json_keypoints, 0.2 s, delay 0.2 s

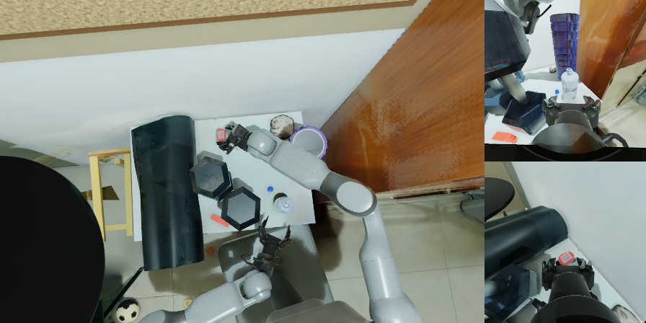R 747 56 116, 43 39 -81, 68 -74 1, 72. L 343 -56 115, 64 -54 -55, -65 -76 0, 89. Camera 404 78 1421, 16 -5 -99, -30 -95 0
{"right": {"points": [695.5, 9.4, 214.0, 716.1, 90.3, 116.2, 778.6, 22.4, 116.7]}, "left": {"points": [266.7, 9.2, 180.4, 308.1, -97.1, 114.5, 378.3, -14.2, 114.5]}}

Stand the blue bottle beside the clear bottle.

{"right": {"points": [694.8, 9.2, 211.8, 715.3, 89.7, 113.8, 777.5, 22.3, 114.3]}, "left": {"points": [266.9, 9.2, 180.6, 308.1, -97.3, 114.6, 378.7, -13.9, 114.6]}}
